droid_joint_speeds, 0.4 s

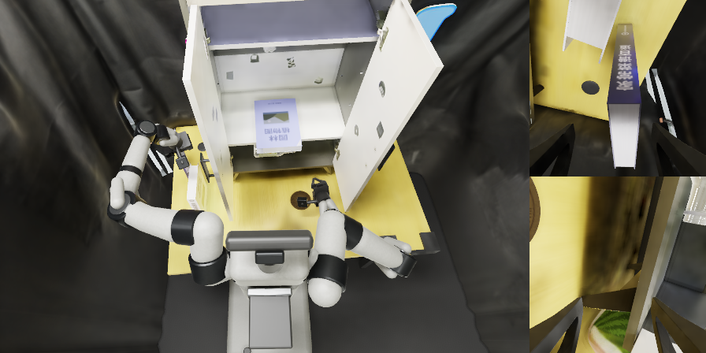R joints 11 67 -33 -123 -52 26 2, 423 -225 126, 88 16 -46, 43 19 88, 56. L joints -49 61 -36 -82 -47 -59 -59, 503 344 307, 22 3 -97, -36 93 -5, 62. Camera -176 11 1321, 48 -1 -88, -3 -100 -1

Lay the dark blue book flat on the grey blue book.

[0.00, 0.00, 0.00, 0.00, 0.00, 0.00, 0.00, 0.38, -0.04, -0.12, 0.04, 0.17, -0.04, -0.05, -0.10, 0.31]
